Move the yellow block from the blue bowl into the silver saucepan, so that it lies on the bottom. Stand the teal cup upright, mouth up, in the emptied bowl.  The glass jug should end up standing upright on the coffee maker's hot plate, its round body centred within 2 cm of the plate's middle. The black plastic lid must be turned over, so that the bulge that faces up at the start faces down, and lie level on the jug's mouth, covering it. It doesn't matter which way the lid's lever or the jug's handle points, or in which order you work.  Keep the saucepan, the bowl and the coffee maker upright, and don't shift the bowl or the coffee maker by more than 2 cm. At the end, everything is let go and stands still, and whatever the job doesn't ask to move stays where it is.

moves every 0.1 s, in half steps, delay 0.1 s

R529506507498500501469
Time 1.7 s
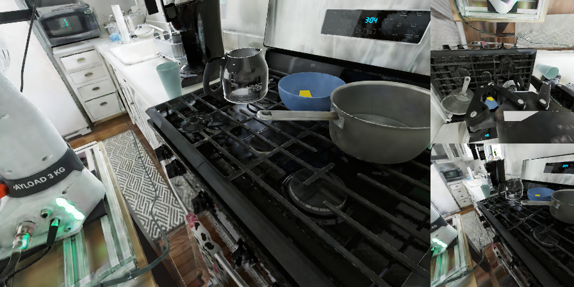C538 R473514369501599512446490584088e367442303

R557512512497502499469
R586516519497502499471
R604518521496502501481
R613518520494502502490
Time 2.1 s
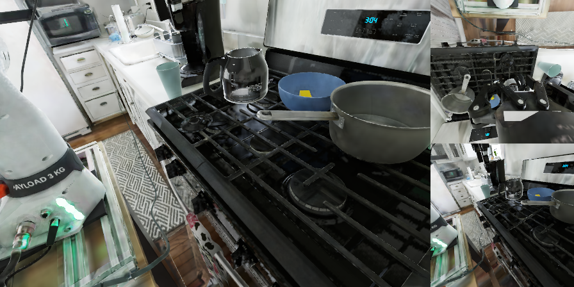C538 R478516371502599513447490584063e372439306

R617518519492500503500
R619518518492500503500
R621518517491498501500
R621520517491498501500
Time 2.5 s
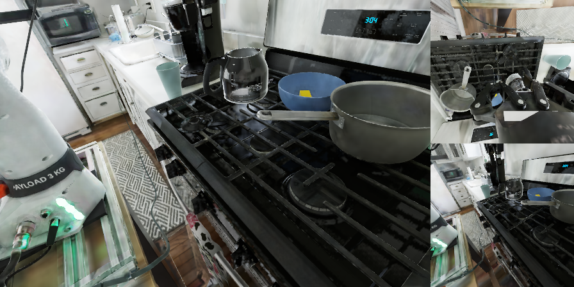C538 R492519375501599511449491586057e385432314

R619522518493498500500
R619522518493498500500
R618524516493498500500
R618526516493500500500
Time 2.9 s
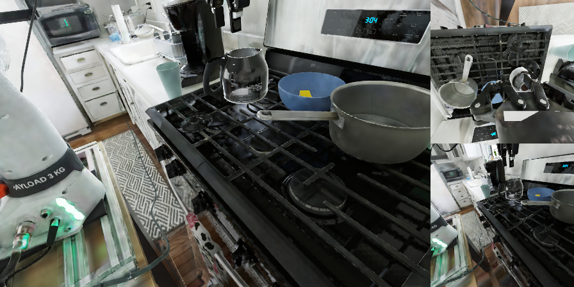C538 R506523378500600508450493586057e400428322

R618528516493500500500
R616528517493498500500
R616530517494498499500
R616532520494498499500
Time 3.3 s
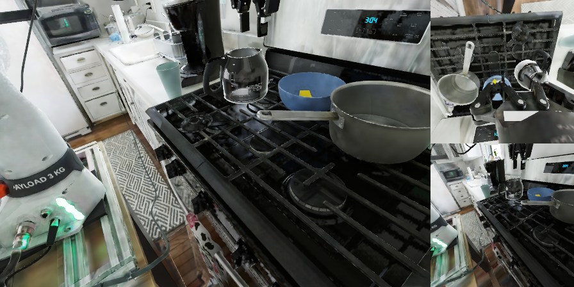C538 R520528380500600506451495587057e414428330

R616534520
R614538521494498499500
R612540522496500501500
R607538521
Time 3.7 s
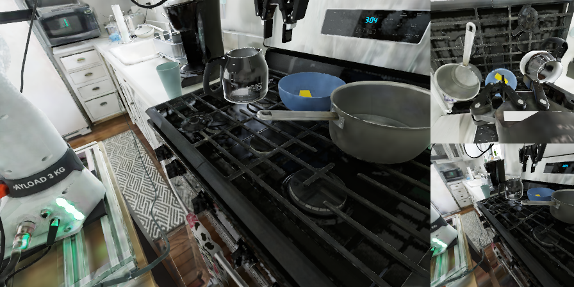C538 R535534383500600503452498587057e428432338

R585528517
R573524515498498501500
R562518513
R555514513
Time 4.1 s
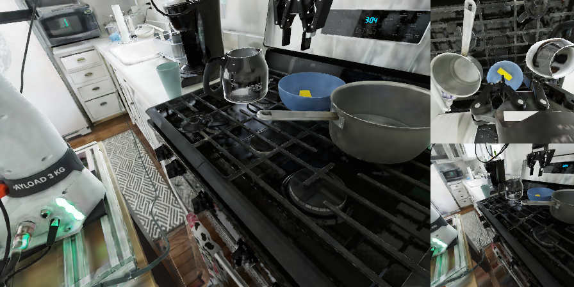C538 R545539385500600500452500588057e438436344

R548512510
R542510508501498502500
R536508507
R531504506
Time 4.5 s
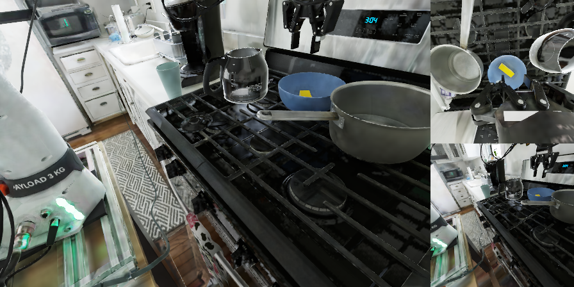C538 R551542386501600500452500588057e443439346

R526504506
R526502506501498502500
R523504506
R519500504
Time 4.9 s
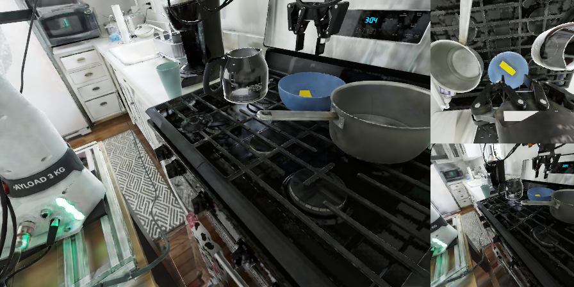C538 R553543387501600500452501588057e445441347

R514498503
R510496500
R507494500
R507494500
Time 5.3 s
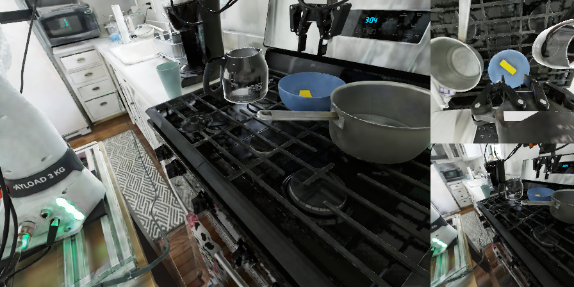C538 R555544388501600500452501588057e446442348

R504494499
R502496499
hold
hold
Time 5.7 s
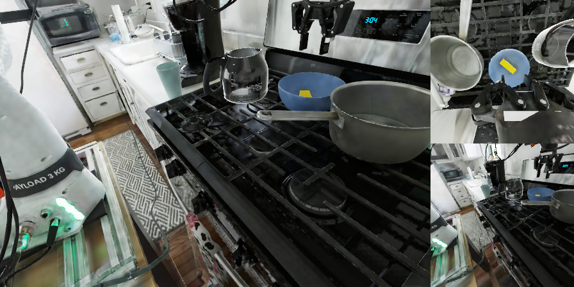C538 R555543387500600500452500587057e447442348

hold
hold
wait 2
R500516500500486500500
R501530502500468500500
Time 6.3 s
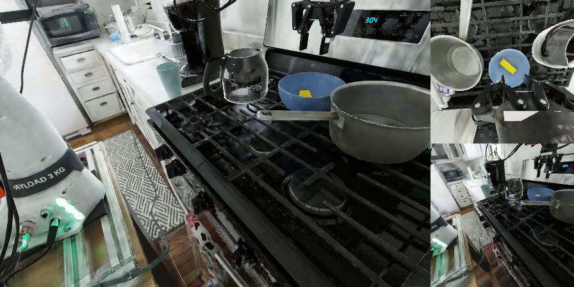C538 R555543387500600500450500587057e447443348

R501546502500456500500
R504554502500450500500
R505558504501448497500
R508558504502446496500
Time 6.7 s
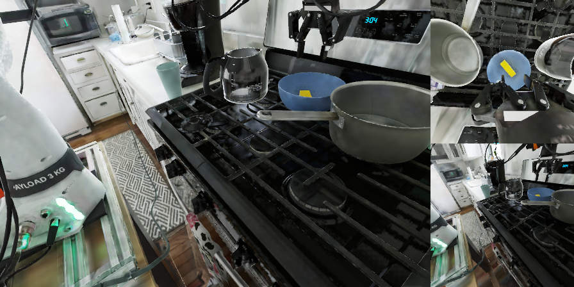C538 R555549387498600499434499575057e449444349

R508556504503444493500
R507556503503444493500
R506554501503444493500
R503554501501444494500
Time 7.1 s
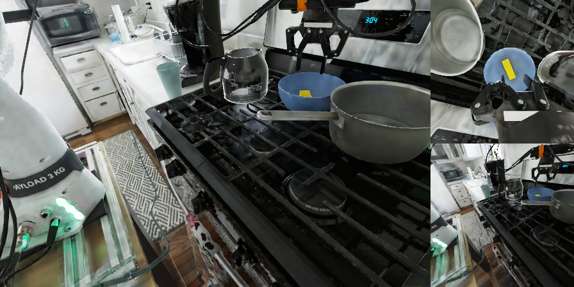C538 R555558388497600500414498551057e453447350

R503556501501444494500
R504556499501446494500
R504560499500458493500
R505560497500470493500
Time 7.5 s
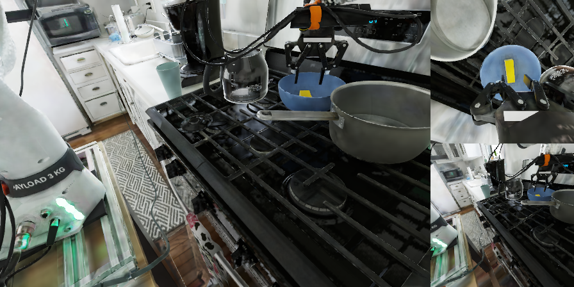C538 R555565388497600500405497530057e455449350

R503556498500478493500
R502540499500486493500
R502530499500492493500
R502524499499494491500
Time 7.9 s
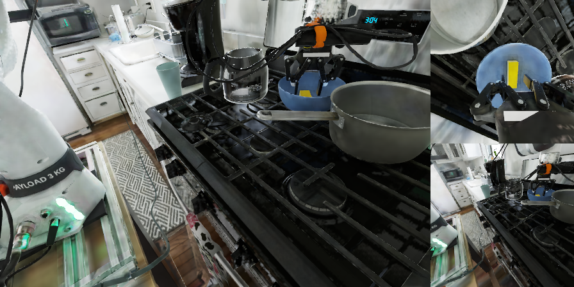C538 R556572388496600501402496520057e458452350

R502522499499496491500
R502522499500496493500
R502522499498496494500
R502522499500496493500
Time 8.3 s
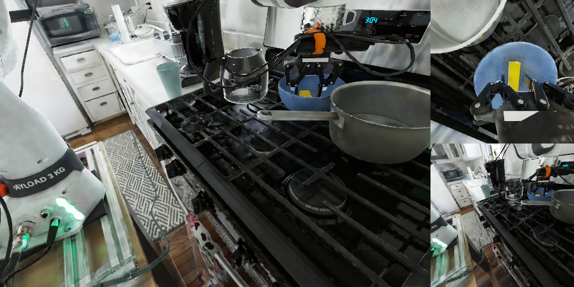C538 R556575388497600500402497520057e459453351

R503522501500498493500
R503518501500498493500
R502512499500498493500
R502506499500498493500
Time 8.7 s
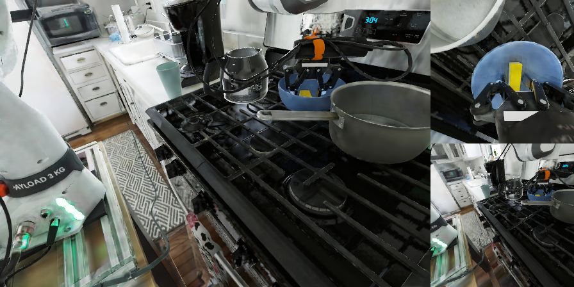C538 R556578388497600500402497519057e460454351

R503502501500498493500
R502500499500498493500
R500500500500498493500
hold
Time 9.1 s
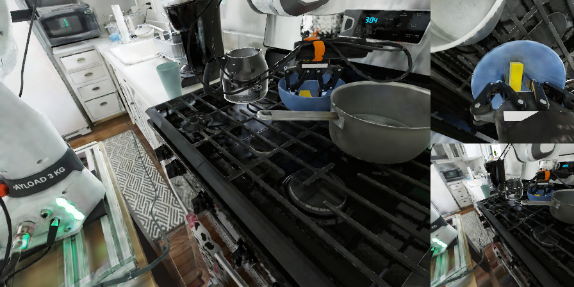C538 R557579388498600500402498518057e461454351

R496500498
R494496499
R494492499
R494494499
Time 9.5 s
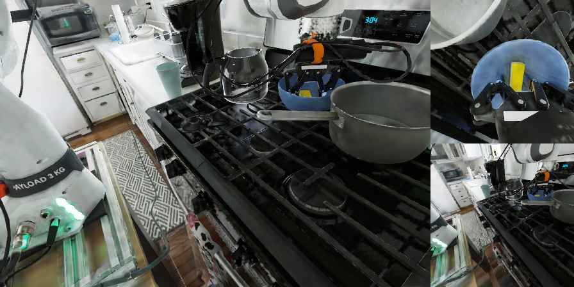C538 R557579388500600500401500517057e461454351

R496494498
R497496499
hold
hold
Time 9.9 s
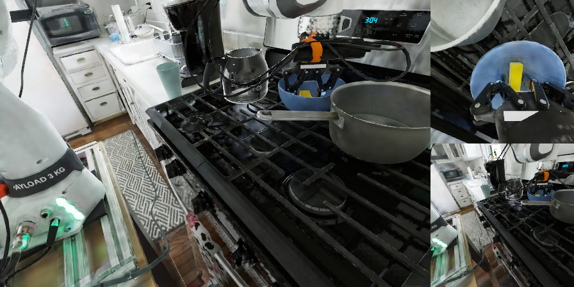C538 R556579388500600500402500518057e460453351

hold
hold
R500500500500500500460
R500500500500500500460
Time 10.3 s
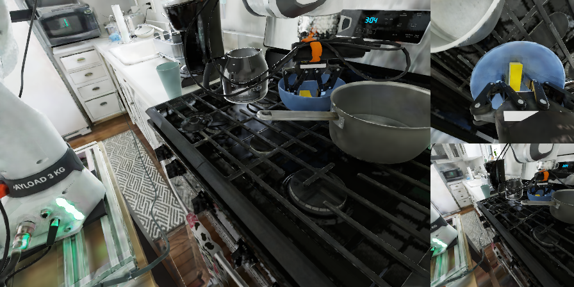C538 R556579388500600500402500519055e460453350

R500500500500500500460
R500500500500500500460
R500500500500500500464
R500500500500500500472
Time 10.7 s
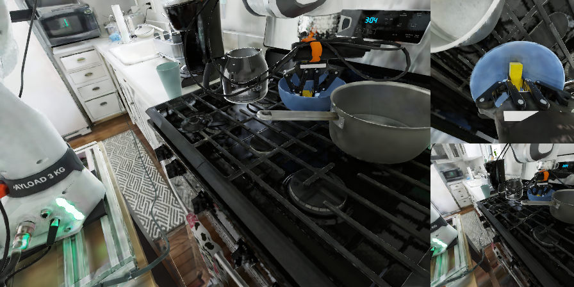C538 R556579388500600500402500519027e460453350

R500500500500500500473
R500500500500500500473
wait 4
R500480500
R500458500
R502424499
R498394497
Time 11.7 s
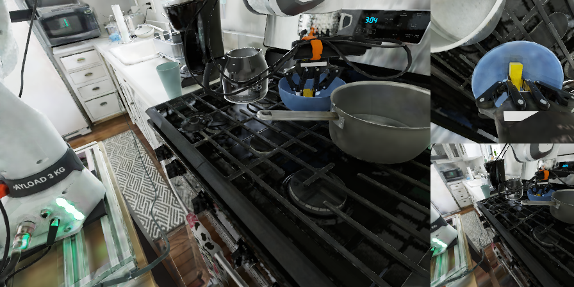C538 R557575388501600501402501519027e458451350

R501374477
R507362461
R521378428
R533396402
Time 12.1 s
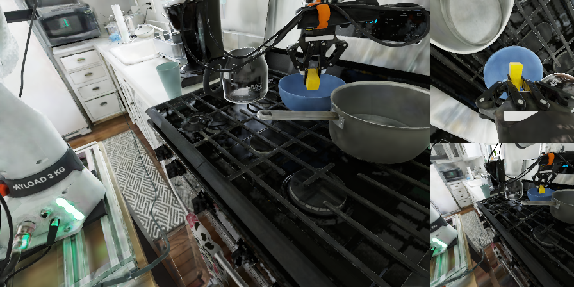C538 R558557385502600501402502520027e453446346

R537428395498496504490
R539452398499494506490
R529474429499492506490
R529486436499492506490
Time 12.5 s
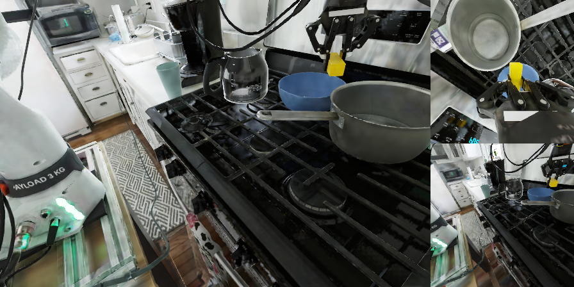C538 R562548370502600500402502521027e451443342

R532494437502492506490
R533496441502494506490
R541502433502494506490
R546510430502494506490
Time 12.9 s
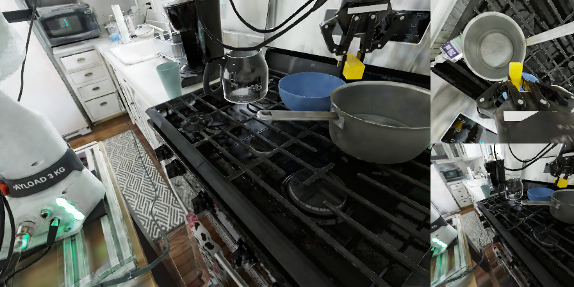C538 R565546360502600499402502521027e452443339

R546514437503494505490
R544536443503494505490
R541556450503494505490
R541566460503492505490
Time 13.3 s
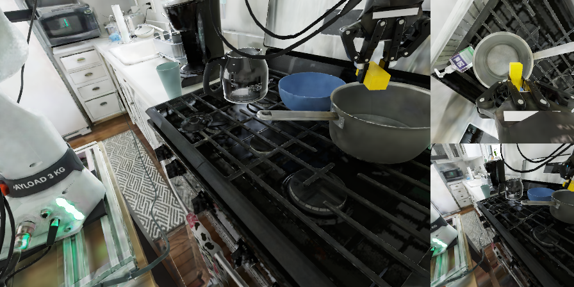C538 R569548348502600498402502521027e455445337

R537584477505492504490
R536592492506494501490
R531592503507494500490
R527570508506494498490
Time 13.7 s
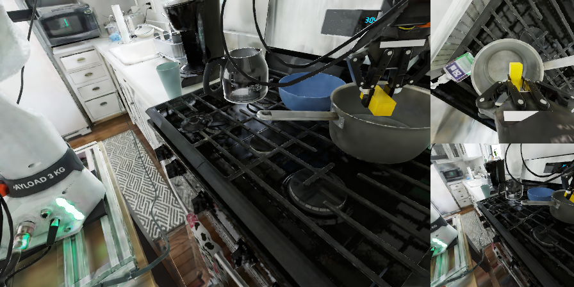C538 R571559343500600498402500521027e460449336

R523560509504494499490
R520550508504494499490
R518544509506494498490
R518540509506494498490
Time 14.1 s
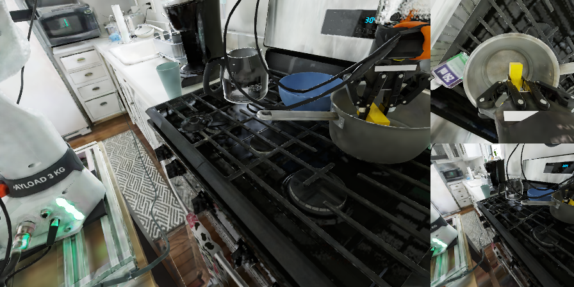C538 R572568343499600497402500520027e463453336

R517536510506496498490
R516534509506496501490
R514532510506496501490
R516530509504496499490
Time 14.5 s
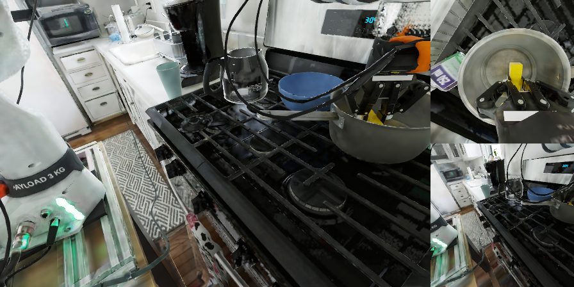C538 R572572343499600498402500520027e465454337

R517530510506496498490
R517530510506496498490
R516524509506496498490
R514520510504494499490
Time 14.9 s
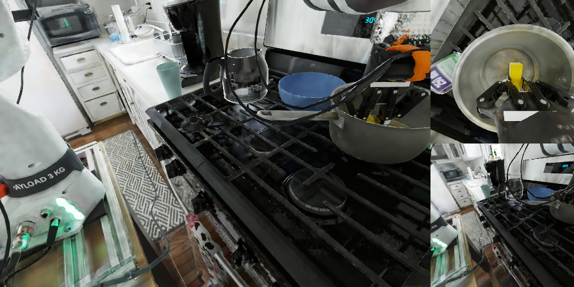C538 R572575343500600498402500520027e466456337

R513514508504494499490
R513510508504494499490
R514510510504494499490
R513510508504494499490
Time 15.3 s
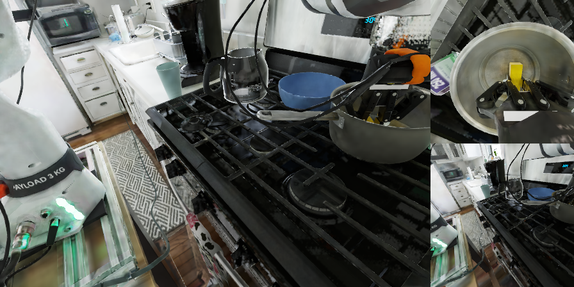C538 R573576343500600498402500520027e466456337

R513510508504496499490
R513508505
R512504504
R508502502
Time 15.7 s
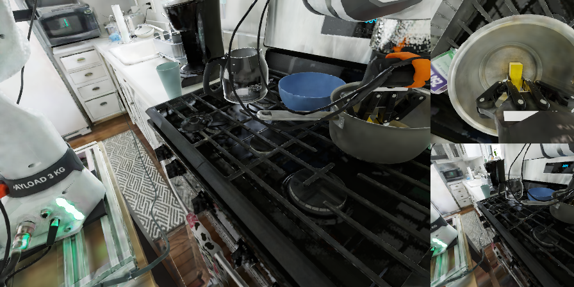C538 R574577344500600500402500518027e467457337

hold
hold
R496498498
R496498498
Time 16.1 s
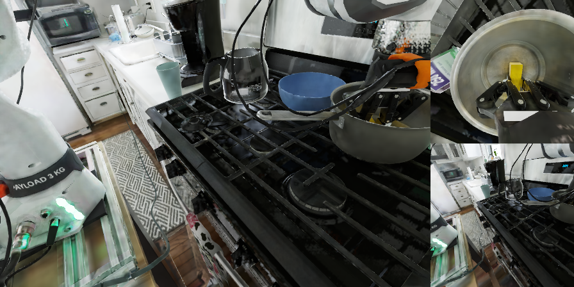C538 R575577344500600500402500518027e468458337

R496498498
R496498498
R496498498
R496498498
R496498498
R496498498
R494498499501500502517
R496498501501500502517
R496498501501500502517
R496498501501500502511
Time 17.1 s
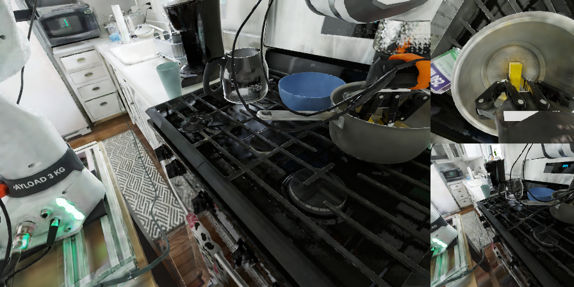C538 R575577344500600500402500518037e468458337

R496498501
R496498501
R497496499
hold
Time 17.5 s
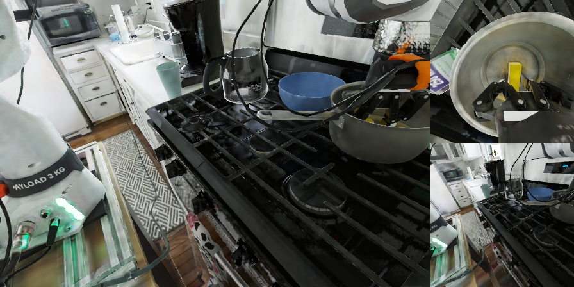C538 R574577344500600500402500518044e468458337

hold
hold
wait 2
R499458503
R498416501
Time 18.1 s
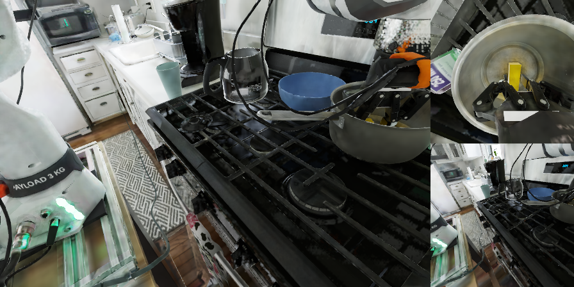C538 R574576344500600500402500518044e467457337

R491378508
R480356514499504498500
R451364531500510500500
R425380549498516501500
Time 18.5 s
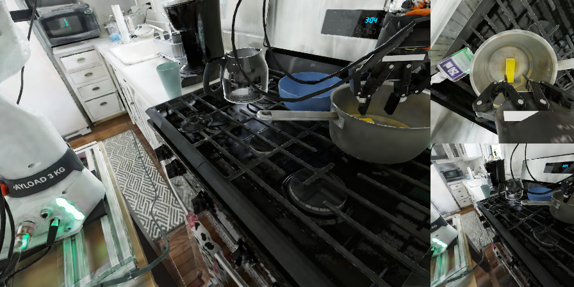C538 R573557345500600502402499518044e460450336

R407420559497520502500
R399452562497522502500
R399474557497522502500
R421490537496518501500
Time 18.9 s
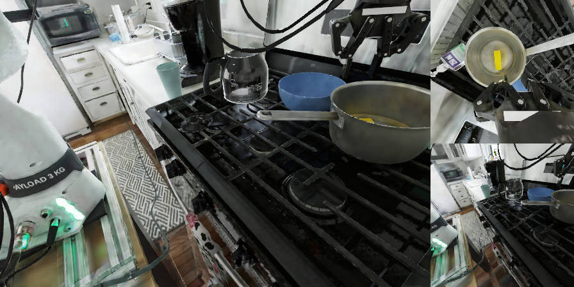C538 R563546354498600503403498524044e451443337

R424492535496518501500
R426492536496518501500
R420490543494520499500
R434492535496518498500
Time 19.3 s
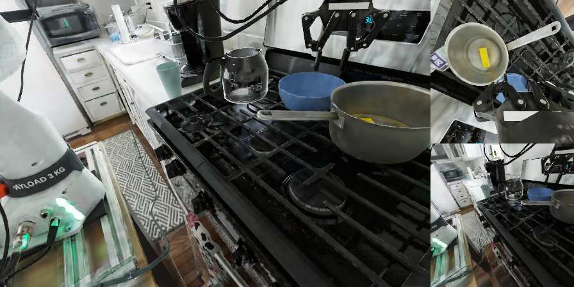C538 R552544361496600504405495530044e444438337

R432490539495518496500
R431490540495518496500
R424492545495520496500
R440494536497516495500
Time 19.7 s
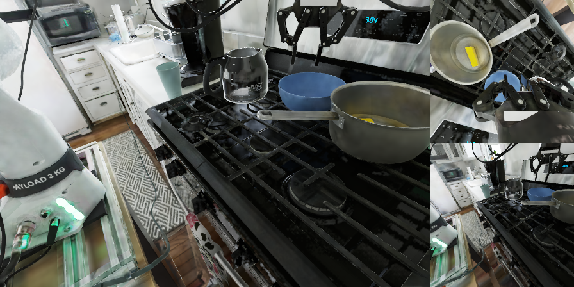C538 R541542369494600504407493537044e436434337

R438494537497518495500
R437494539497518495500
R430494546497520495500
R444496538498518494500
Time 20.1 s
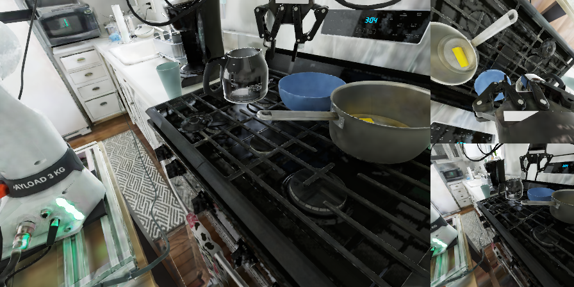C538 R532540375493600504409492542044e430432337

R442496542498518494500
R438496545498520494500
R431496552500522493500
R446498545500518493500
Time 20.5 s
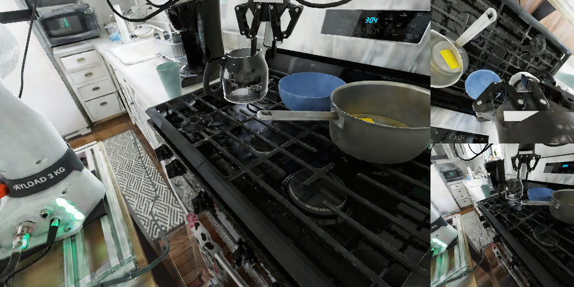C538 R522539381492600504412491547044e424430336

R442496547500518493500
R441498548503520493500
R434498555503522493500
R447500546503518493500
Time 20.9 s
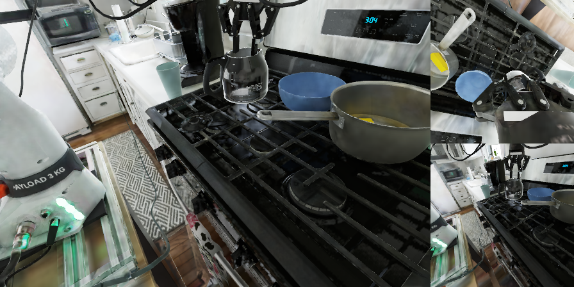C538 R511538389492600504416491553044e417429335

R443500548503518493500
R443500551503520493500
R436502559504522495500
R449502549503520493500
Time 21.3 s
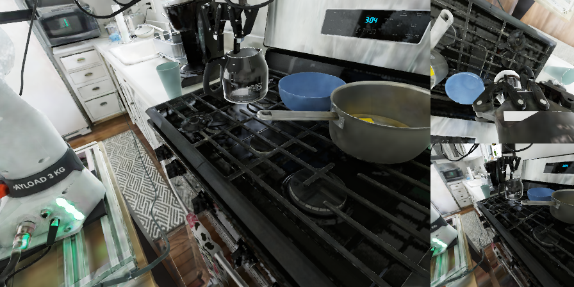C538 R501538396491599505419490558044e412428334

R447504551503520493500
R444504553503520493500
R437506560504522495500
R449506549504520495500
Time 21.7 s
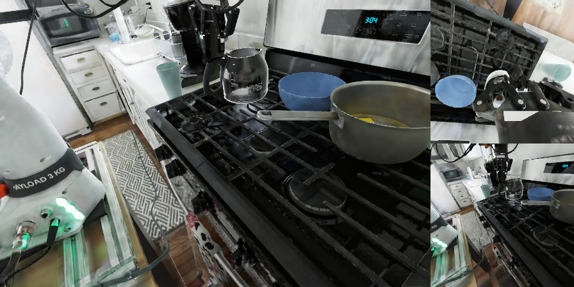C538 R492538404491599506423489563044e408428334

R449508552504520495500
R447510553504520495500
R438512562504522495500
R450510551503520493500
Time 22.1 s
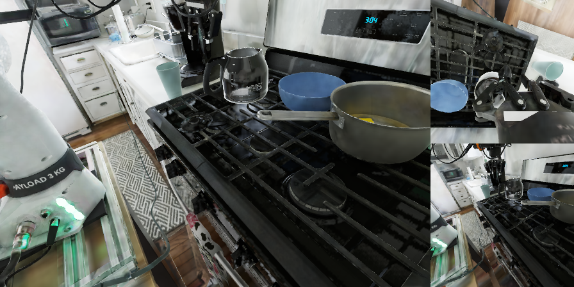C538 R484539410490599507427488567044e406428334

R450512554503520493500
R448514555504520495500
R442518564505522497500
R454516553504520495500
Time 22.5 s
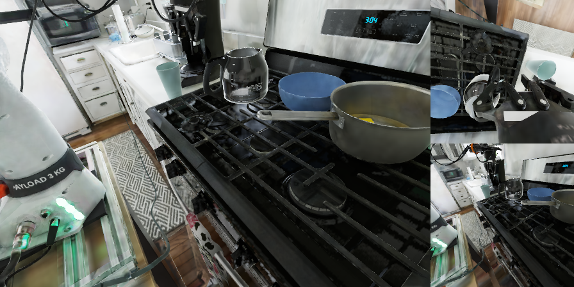C538 R475541417491599507431488571044e404428334

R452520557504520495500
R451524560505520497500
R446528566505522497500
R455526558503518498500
